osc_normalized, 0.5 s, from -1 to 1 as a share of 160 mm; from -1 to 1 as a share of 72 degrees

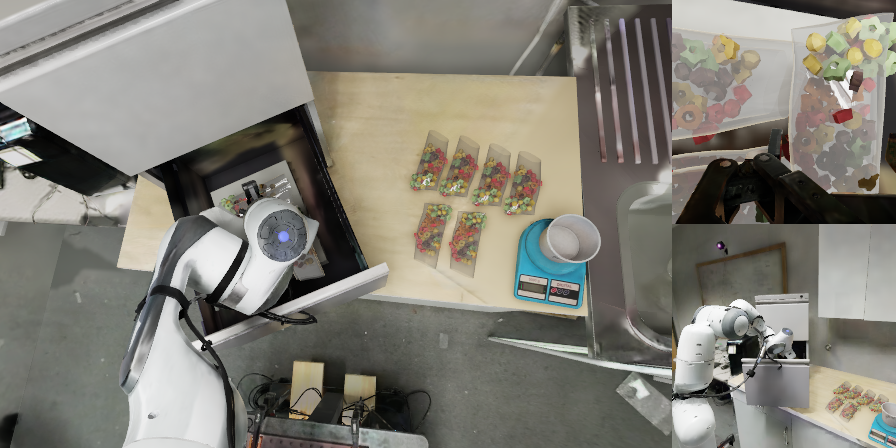R 660 58 192, 35 40 -85, 81 32 49, 78. Camera 438 -208 952, 24 12 -96, 3 -99 -11

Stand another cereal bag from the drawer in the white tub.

[0.021, 0.007, -0.040, 0.000, 0.000, 0.000, -0.77]
